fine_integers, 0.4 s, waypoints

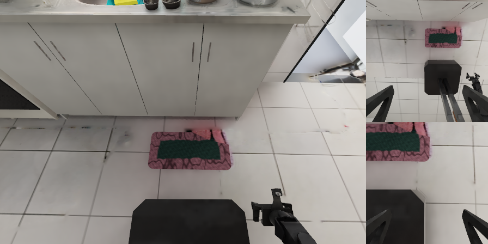R 263 -314 -420, 50 -1 -86, 0 -100 1, 99. L 649 257 380, 12 0 -99, 1 -100 0, 99. Base. Camera 219 24 345, 50 1 -86, 1 -100 -1
26338,-31417,-42020,30234,49,8155,9904,64929,25667,38032,-31325,-113,-1846,9884,0,0,0

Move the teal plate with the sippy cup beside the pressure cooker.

26264,-30944,-42122,30309,-28,8137,9841,64958,25654,37372,-31358,-92,-1612,9884,0,-13,0
